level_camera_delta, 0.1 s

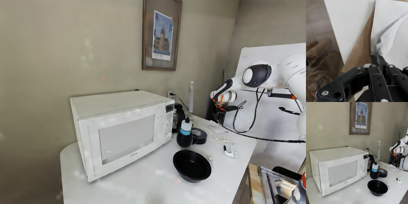R 631 454 941, 3 100 -3, -90 1 -44, 8. Camera 495, 1 29 96, 100 -4 0

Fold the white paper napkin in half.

R502508508503498504492
